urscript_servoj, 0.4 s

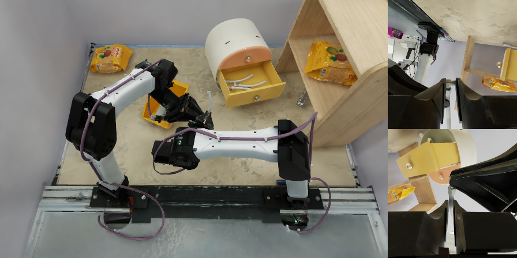R joints 81 112 94 -80 59 -65, 215 1 220, 83 -21 -51, 37 90 23, 7. L joints -26 101 78 -65 48 -107, 232 22 180, -32 -67 -67, 95 -26 -19, 18. Camera -168 31 879, 46 1 -89, 1 -100 -1
servoj([1.4125, 1.9490, 1.6334, -1.3899, 1.0385, -1.1339]) # right
rq_move(234) # right
servoj([-0.4563, 1.7551, 1.3530, -1.1347, 0.8409, -1.8629]) # left
rq_move(202) # left

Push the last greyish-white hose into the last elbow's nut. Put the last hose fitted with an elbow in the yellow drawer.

servoj([1.4135, 1.9529, 1.6314, -1.3846, 1.0342, -1.1338]) # right
rq_move(255) # right
servoj([-0.4553, 1.7518, 1.3571, -1.1333, 0.8550, -1.8589]) # left
rq_move(255) # left
